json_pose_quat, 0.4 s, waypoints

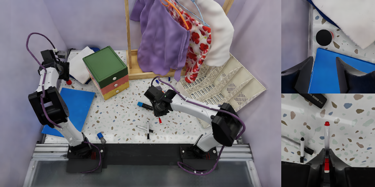R 194 -90 84, 31 6 -95, 23 -97 1, 8. L 419 484 133, 58 20 -79, 7 -98 -19, 46. Camera -167 11 968, 49 0 -87, 0 -100 0
{"right": {"position": [0.194, -0.090, 0.084], "rotation": [0.013, -0.980, -0.113, -0.161], "gripper": 0.008}, "left": {"position": [0.419, 0.484, 0.133], "rotation": [0.103, -0.945, -0.005, -0.309], "gripper": 0.046}}

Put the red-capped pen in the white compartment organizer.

{"right": {"position": [0.199, -0.215, 0.072], "rotation": [0.025, -0.975, -0.132, -0.178], "gripper": 0.000}, "left": {"position": [0.383, 0.448, 0.145], "rotation": [0.153, -0.902, 0.201, -0.351]}}
